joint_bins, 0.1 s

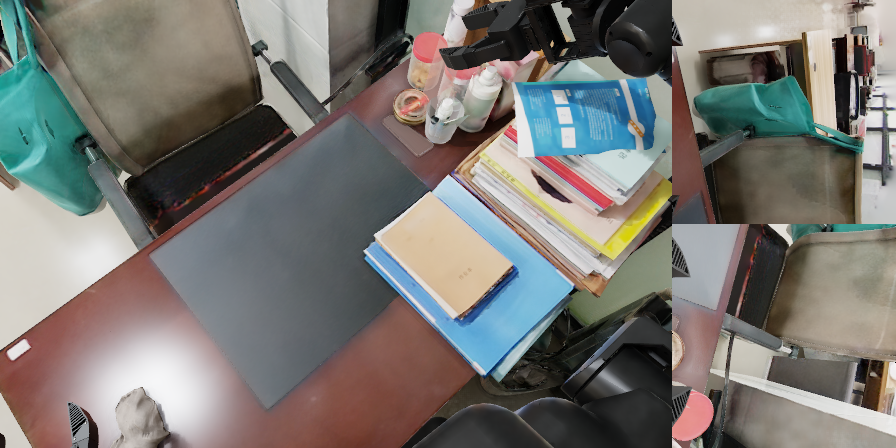R joints 9 -99 -25 -93 -86 51 19, 546 -490 295, 73 21 -65, 30 -95 3, 74. L joints -1 11 29 -146 -2 69 -47, 475 336 206, 93 -27 -27, -28 -96 0, 94. Camera 174 53 965, 32 -25 -91, -62 -78 0

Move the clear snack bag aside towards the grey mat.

145 114 127 143 108 129 118 200 128 128 128 128 128 128 128 255
